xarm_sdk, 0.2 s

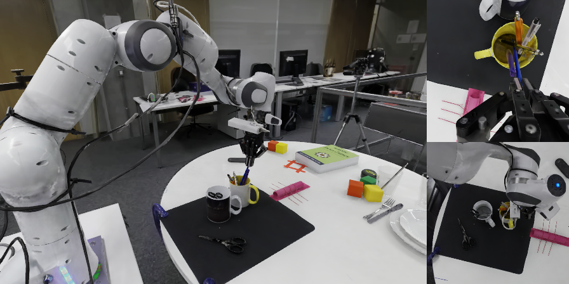R 644 103 148, -21 -4 -98, -27 96 2, 7. Camera 125 -579 576, 44 82 -37, 88 -48 -3
arm.set_servo_cartesian([644.2, 103.2, 147.8, 178.8, -12.1, -164.2])
arm.set_gripper_position(72)

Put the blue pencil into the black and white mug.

arm.set_servo_cartesian([649.2, 104.8, 164.6, 178.7, -12.0, -164.2])
arm.set_gripper_position(1)
